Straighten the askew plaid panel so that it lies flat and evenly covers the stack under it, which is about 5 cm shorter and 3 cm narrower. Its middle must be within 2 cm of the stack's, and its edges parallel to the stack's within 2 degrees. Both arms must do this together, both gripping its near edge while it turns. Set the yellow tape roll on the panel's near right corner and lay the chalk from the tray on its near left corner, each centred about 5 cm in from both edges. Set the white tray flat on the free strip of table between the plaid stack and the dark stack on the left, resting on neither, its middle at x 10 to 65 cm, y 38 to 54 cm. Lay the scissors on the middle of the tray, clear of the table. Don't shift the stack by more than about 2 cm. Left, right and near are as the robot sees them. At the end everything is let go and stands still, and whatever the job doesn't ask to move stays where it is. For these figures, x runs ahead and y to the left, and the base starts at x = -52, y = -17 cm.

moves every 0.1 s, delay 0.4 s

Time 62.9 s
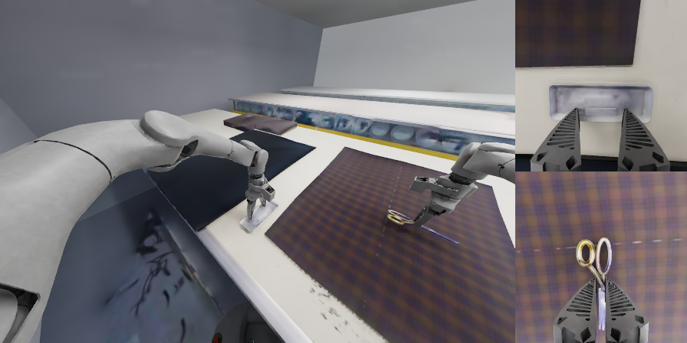C534 R673642352500600499574501567019e621551286 L495655380498600499433498426091e456519321 E500536

L500500500500500500495
L500500500500500500505
hold
hold
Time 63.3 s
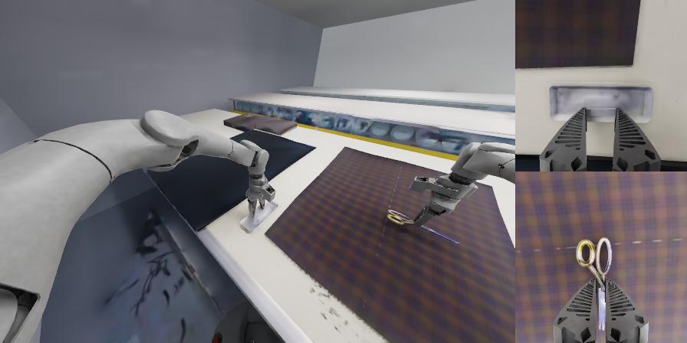C534 R673642352500600499574501567019e621551286 L495655380498600499433498426067e456519321 E500536

hold
L500500500500500500490
hold
L500489500
L500479500
R485500504 L503480497
R471500507500498500490 L508487493
R465500507 L510490489
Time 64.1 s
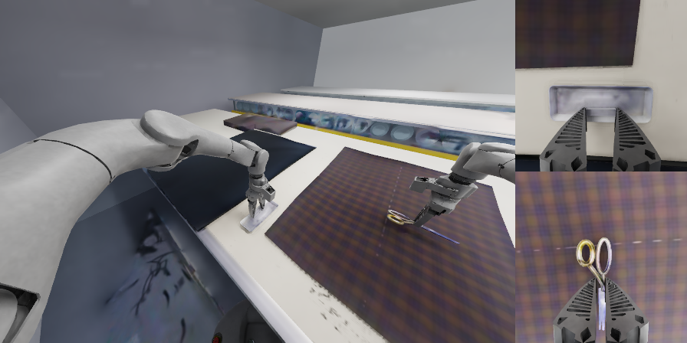C534 R673642352500600499574501567019e622551285 L495655380498600499433498426067e456518321 E500536

R480500503500499500490e507490493 L506494494
R479500505500498500490e505490496 L508497492
R473493514 L512499486
R464496513501498501490 L516499483
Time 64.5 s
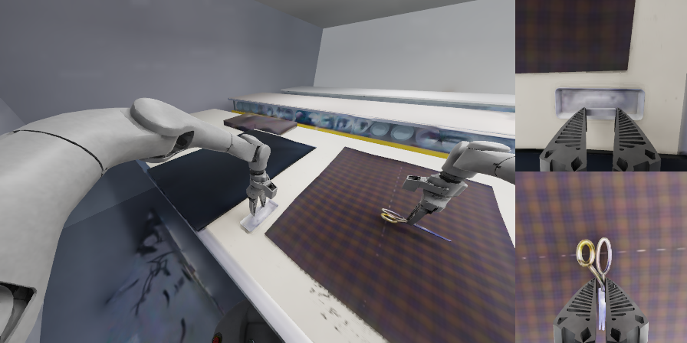C534 R666641355500600498573501569019e624550282 L497649377498600499433498426067e455514321 E500536

R479500505 L511499490
R479500506500498500490 L510499490
R471500508 L513499486
R464500510500497500490 L516499482
